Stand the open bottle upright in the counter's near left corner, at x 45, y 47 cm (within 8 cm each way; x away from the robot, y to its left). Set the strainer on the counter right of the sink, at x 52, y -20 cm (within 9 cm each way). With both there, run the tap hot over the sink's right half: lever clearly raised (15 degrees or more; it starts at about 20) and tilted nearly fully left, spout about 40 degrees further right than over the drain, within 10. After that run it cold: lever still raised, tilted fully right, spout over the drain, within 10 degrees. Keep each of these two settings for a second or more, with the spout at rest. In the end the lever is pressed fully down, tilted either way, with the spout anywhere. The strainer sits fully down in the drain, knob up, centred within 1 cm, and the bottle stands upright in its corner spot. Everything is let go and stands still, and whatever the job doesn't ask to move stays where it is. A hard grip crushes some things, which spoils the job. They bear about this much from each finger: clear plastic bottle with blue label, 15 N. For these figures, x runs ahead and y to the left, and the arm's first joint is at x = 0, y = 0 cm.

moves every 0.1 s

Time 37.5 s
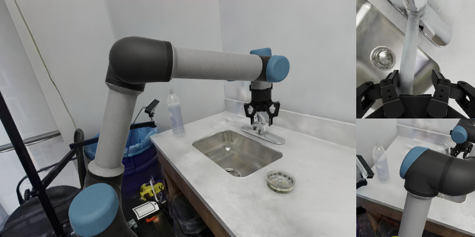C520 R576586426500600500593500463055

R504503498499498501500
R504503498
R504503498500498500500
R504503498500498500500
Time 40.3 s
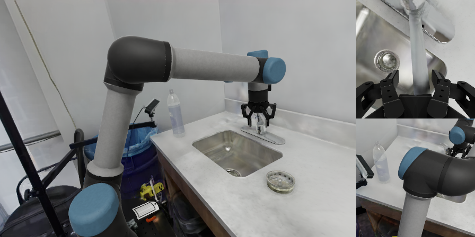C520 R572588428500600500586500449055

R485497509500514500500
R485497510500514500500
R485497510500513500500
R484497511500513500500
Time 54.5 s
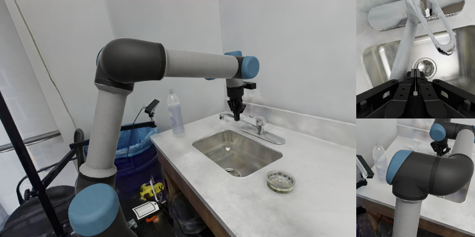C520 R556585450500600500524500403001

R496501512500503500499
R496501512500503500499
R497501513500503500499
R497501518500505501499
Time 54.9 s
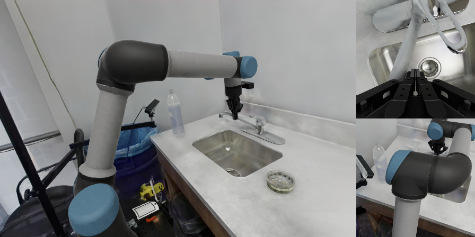C520 R556585455500600500519500402001

R498501518500504501499
R498501512
R498501506
R498501502
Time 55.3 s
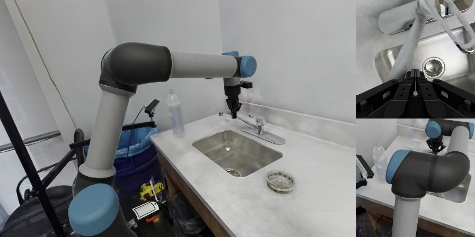C520 R556585458500600500516500401001

R498488496500496500499
R498474489500492500499
R501458476501486500523
R505452467501483500523
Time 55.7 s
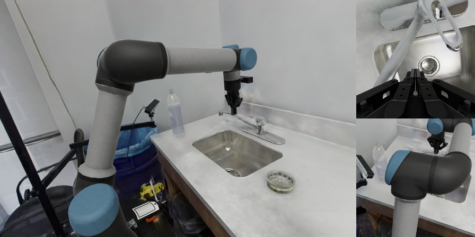C520 R555576453499600500528500404007

R505466475501487499522
R503483488500494499512
R501496498
R501496498
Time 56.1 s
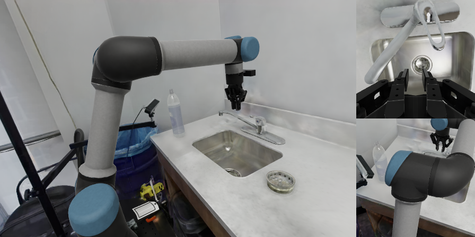C520 R556570449499600500536500407024

R500497499
R501497499
R501498499
hold
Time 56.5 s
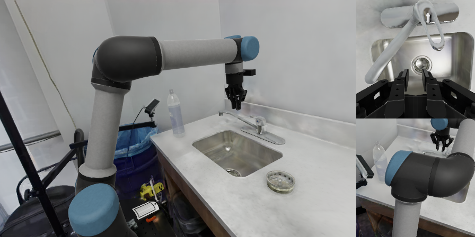C520 R556570449500600500536500407024

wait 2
R504503490
R516513465
R529527429500498500500
R535540396500496500500
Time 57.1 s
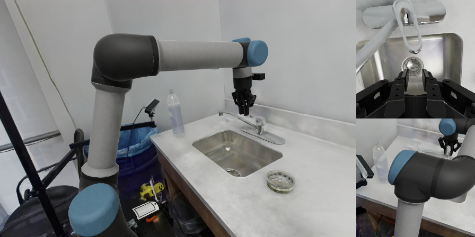C520 R561574438500600500536500407024

R529549374500495500500
R517553365500495500500
R502552368500496500500
R490546384500496500500
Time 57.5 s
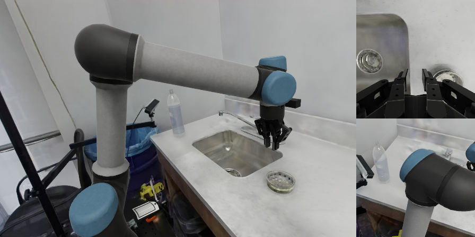C520 R569595385500600500542500409024

R483537409500497500500
R486523443
R492510475
R498502494
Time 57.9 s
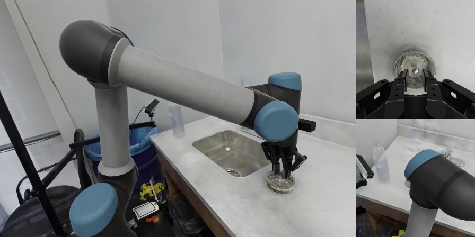C520 R565603366500600500544500410024

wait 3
R501505501
R502509501
R502512501
R501512501
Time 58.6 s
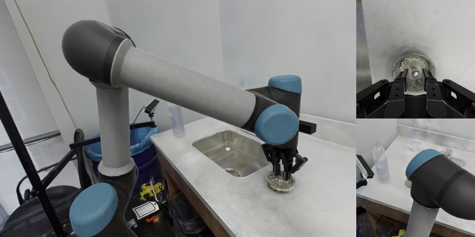C520 R565605366500600500544500410024

R500512501
R500511501
R499511501
R499511501
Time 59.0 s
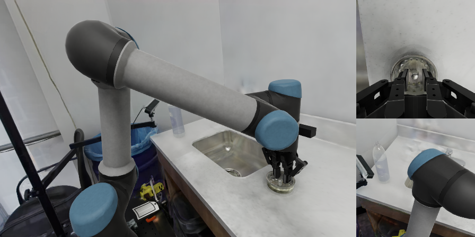C520 R565608366500600500544500410024

R499512501
R500512501
R499508501
R499504501
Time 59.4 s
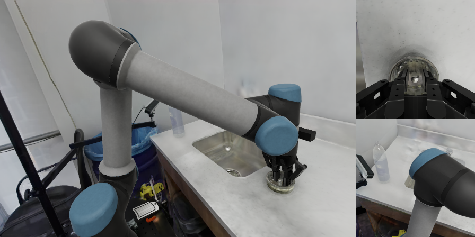C520 R565610366500600500544500410024

R499501501
R500500501
R500500501500499500476
R500500501500499500476
